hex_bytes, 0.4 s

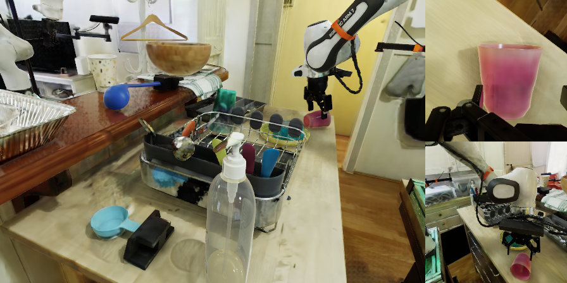R 436 331 941, 25 96 8, 22 2 -97, 84. Camera 390, 2 44 90, 100 -3 0

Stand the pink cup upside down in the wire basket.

7B67FA7F8817B9B7AD000
